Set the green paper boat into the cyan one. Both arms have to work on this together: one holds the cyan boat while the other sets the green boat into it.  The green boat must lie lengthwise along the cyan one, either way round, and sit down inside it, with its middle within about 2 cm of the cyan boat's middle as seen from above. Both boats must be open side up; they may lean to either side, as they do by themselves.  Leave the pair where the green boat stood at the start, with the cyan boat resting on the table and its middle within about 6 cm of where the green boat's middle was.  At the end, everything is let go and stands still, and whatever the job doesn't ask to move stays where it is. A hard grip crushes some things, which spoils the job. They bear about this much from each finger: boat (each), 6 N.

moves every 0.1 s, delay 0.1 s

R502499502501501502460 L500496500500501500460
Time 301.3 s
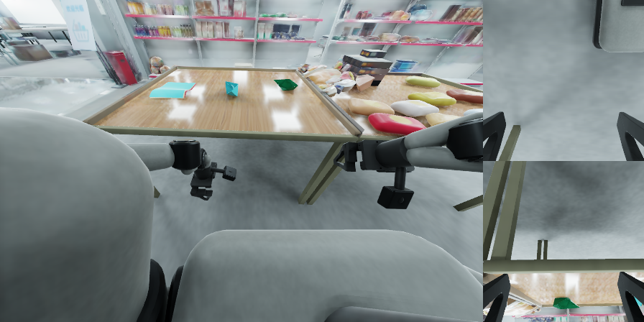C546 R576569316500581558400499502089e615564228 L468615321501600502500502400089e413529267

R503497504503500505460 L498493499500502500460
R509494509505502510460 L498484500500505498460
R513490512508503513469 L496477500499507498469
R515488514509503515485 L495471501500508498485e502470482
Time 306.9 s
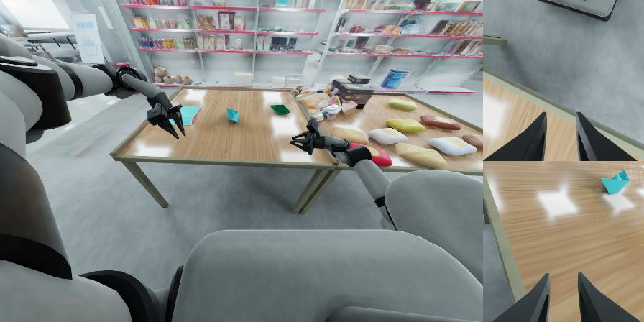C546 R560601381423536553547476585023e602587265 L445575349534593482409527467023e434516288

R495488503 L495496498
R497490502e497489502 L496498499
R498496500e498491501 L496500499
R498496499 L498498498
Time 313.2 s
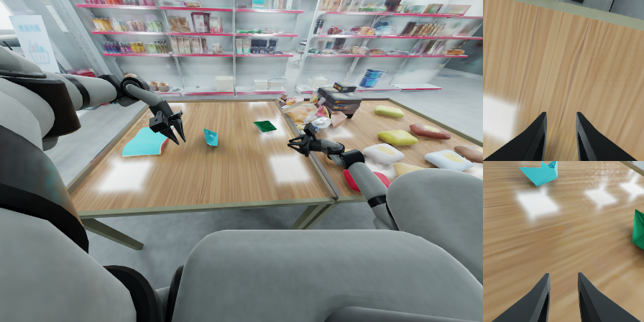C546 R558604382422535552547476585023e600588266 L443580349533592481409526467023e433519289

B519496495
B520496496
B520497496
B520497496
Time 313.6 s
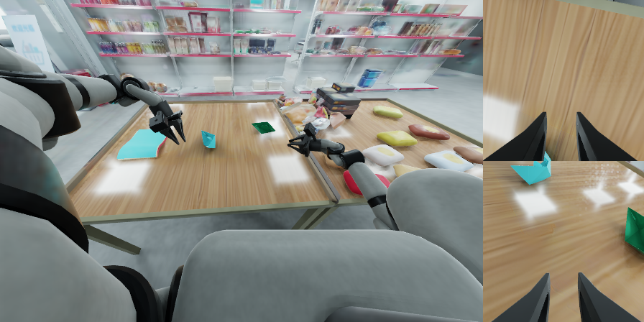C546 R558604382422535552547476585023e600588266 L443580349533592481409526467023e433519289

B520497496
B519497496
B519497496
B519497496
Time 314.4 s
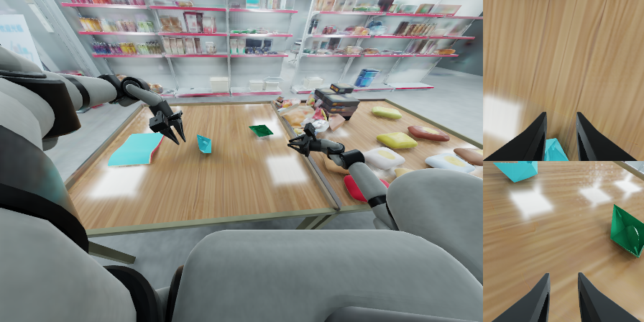C546 R558604382422535552547476585023e600588266 L443580349533592481409526467023e433519289

B519496496
B519496496
B519497496
B520497496
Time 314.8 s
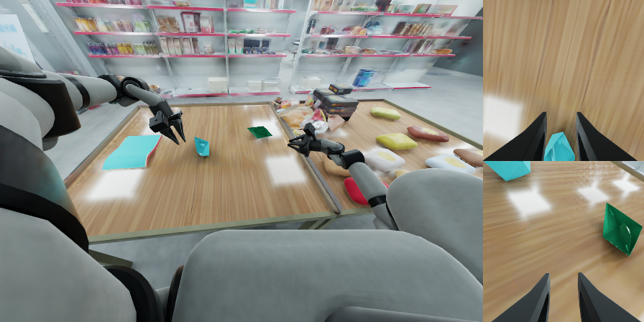C546 R558604382422535552547476585023e600588266 L443580349533592481409526467023e432519289

B520497496
B520497495
B520497495
B520497496
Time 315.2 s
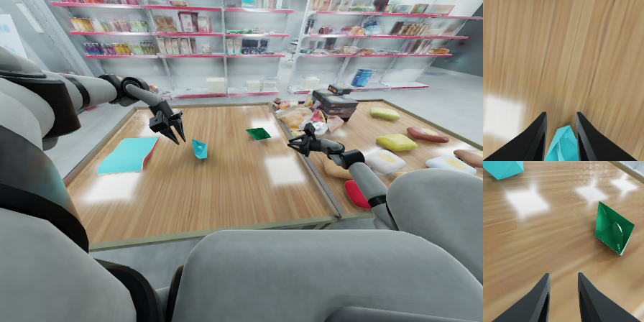C546 R558604382422535552547476585023e600588266 L443580349533592481409526467023e432519289

B520497496
B519497496
B519497496
B519497496
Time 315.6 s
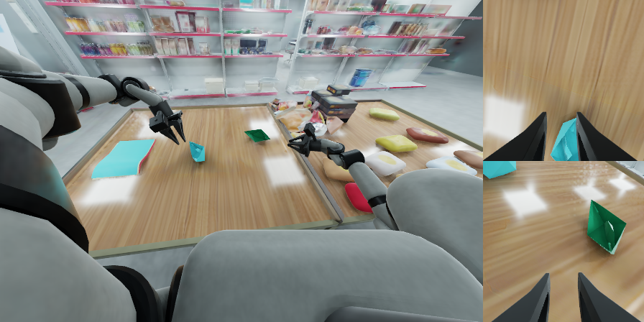C546 R558604382422535552547476585023e600588266 L443580349533592481409526467023e433519289

B519497496
B520497496
B520496496
B520496495
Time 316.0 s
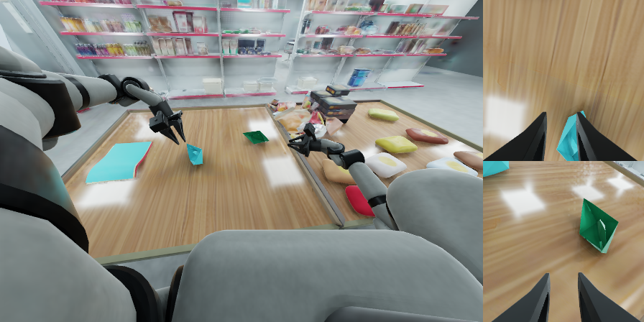C546 R558604382422535552547476585023e600588266 L443580349533592481409526467023e433519289

B520496495
B520497496
B520497496
B519497496
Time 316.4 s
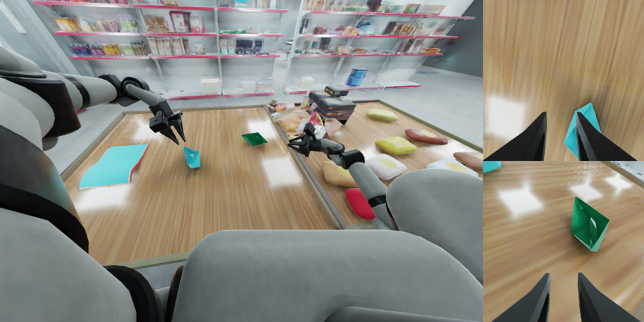C546 R558604382422535552547476585023e600588266 L443580349533592481409526467023e433519289

B519497496
B519497496
B519497495
B520497495
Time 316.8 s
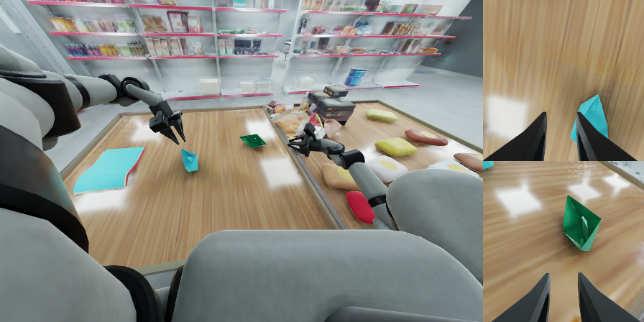C546 R558604382422535552547476585023e600588266 L443580349533592481409526467023e433519289

B520497496
B520497496
B520497496
B520497496
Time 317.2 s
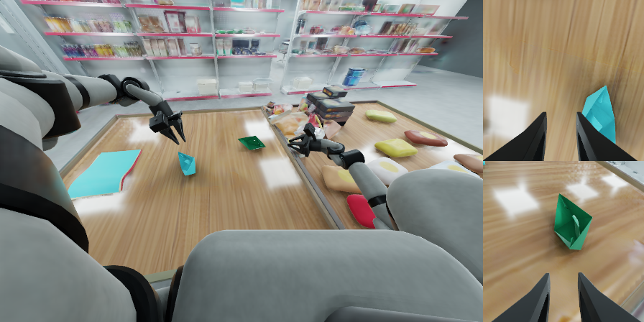C546 R558604382422535552547476585023e600588266 L443580349533592481409526467023e433519289

B519497495
B519497496
B519497496
B520497496
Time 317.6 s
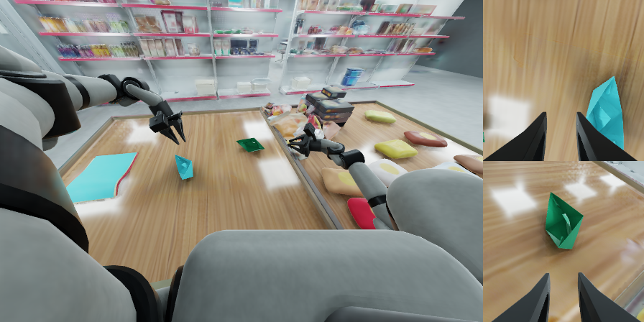C546 R558604382422535552547476585023e600588266 L443580349533592481409526467023e433519289

B520497496
B520497495
B520497495
B520497496
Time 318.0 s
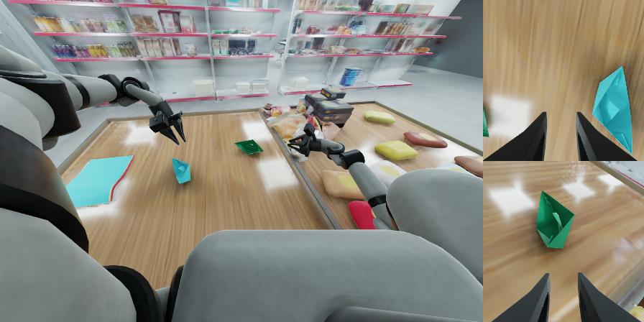C546 R558604382422535552547476585023e600588266 L443580349533592481409526467023e432519289

B519497496
B519497496
B519497496
B520497496
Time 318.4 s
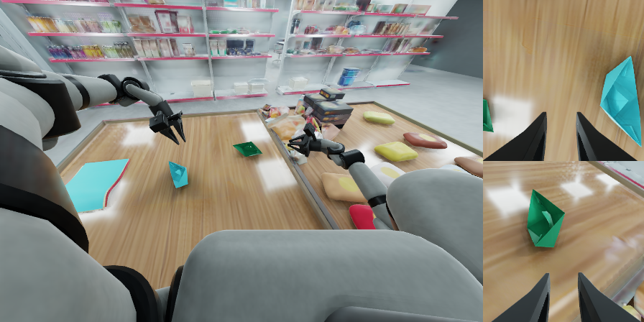C546 R558604382422535552547476585023e600588266 L443580349533592481409526467023e433519289

B520496496
B520496495
B520497495
B515498497
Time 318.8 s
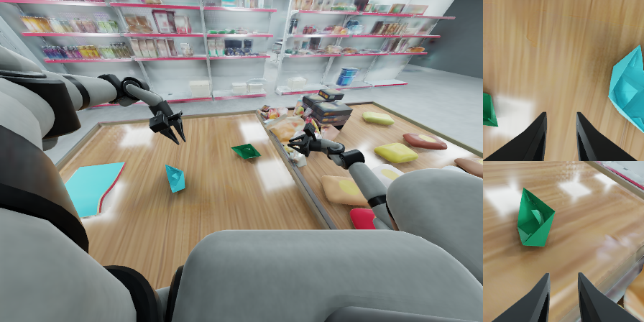C546 R558604382422535552547476585023e600588266 L443580349533592481409526467023e432519288

B510499499
B505499500
hold
hold
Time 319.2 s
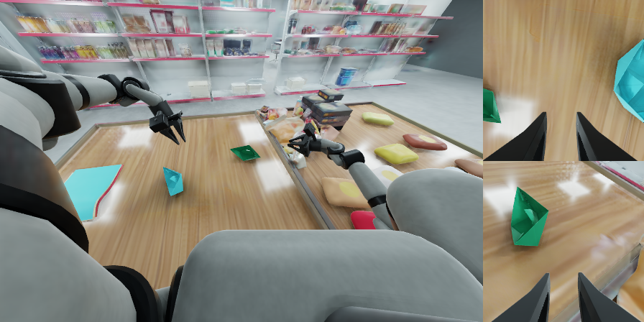C546 R558604382422535552547476585023e600588266 L443580349533592481409526467023e432519289

hold
R495500500500502500500 L496503501500498500500
R491502501500503500500 L492507501501496499500
R481508500499507499500 L482516502501490499500
R475513500498510499500 L474522502501485499500
R480508498499506500500 L479515501500488500500
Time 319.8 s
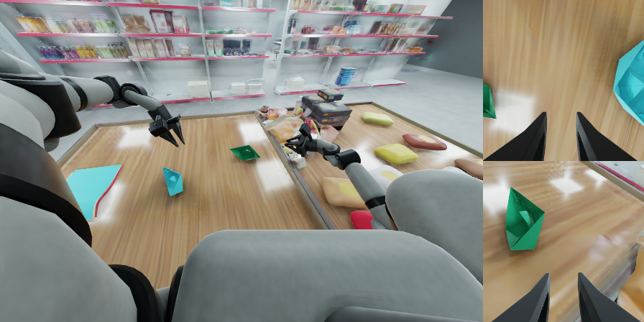C546 R553605383426536557552475582023e599589265 L440585350536592485412528461023e431520288

R484508499499507500500 L480515500500489500500e482508488
R482509502500510499500 L479519503501487500500e480511487
R479507499500506500500 L480519499500489500500
R480510499499507500500 L475523497499488500500
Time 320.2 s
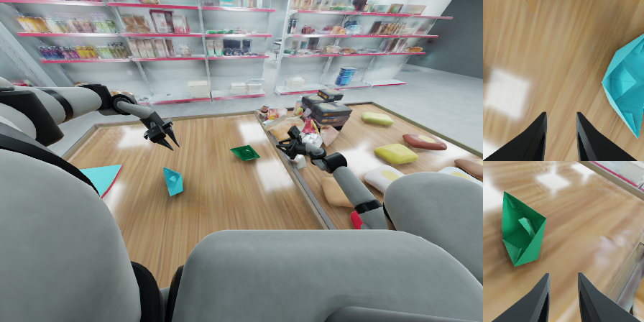C546 R544608382432536564559475577023e595593264 L432591351538592492420529447023e425523284

R480509502500511499500 L476521502501485499500
R478505499500507500500 L481516502501488499500
R480508499499507500500 L479518500500489500500
R481508502500511499500 L476521503501486500500
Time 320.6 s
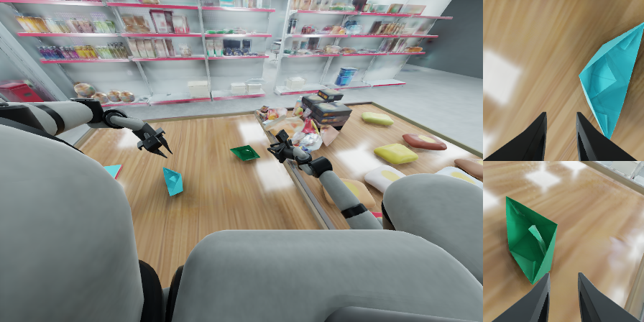C546 R535611382439537570566475570023e590597263 L424599351540592499430530435023e422526282

R478505500500507500500 L480517502500488500500e492509494
R482507501499507500500 L480518500500488500500e492509493
R489508505500509499500 L482519500500488500500
R483508503500507500500 L485518501500489500500
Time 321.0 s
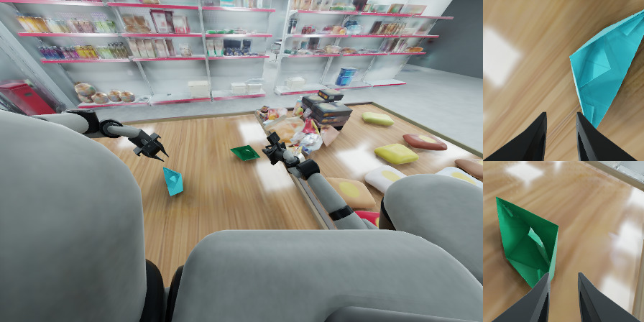C546 R528614382448537577574474562023e584600264 L417606353540591508443532424023e420530281

R488508504499507500500 L489517501500490500500
R494508505499507499500 L491513501501491500500
R494507505500505499500 L491511499500492500500
R495506504500504499500 L494509500500494500500
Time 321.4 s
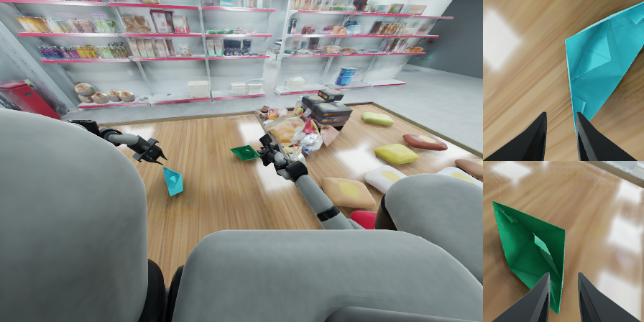C546 R523617383454537581578474556023e579602265 L413613353539591513453532418023e419532280

R497505503499504499500 L496507501500495500500
R497503502499503500500 L497506500500496500500
R498504502500503500500 L498505500500497500500
R499504503500503499500 L498505500500497500500
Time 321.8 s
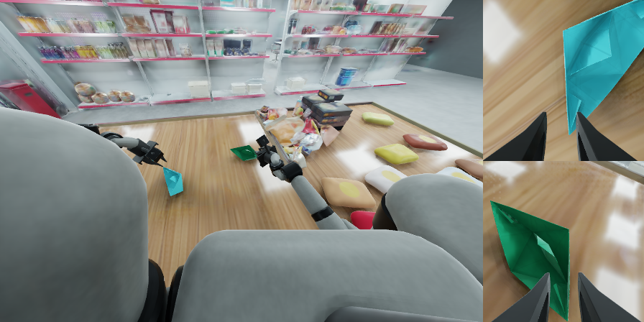C546 R521619384458537582580474553023e576603266 L411615354538591516458532415023e418533279

R497504502500503499500 L497505501500496500500
R497502502 L497505500500496499500
R499502502 L498503500
R501501501 L498501500
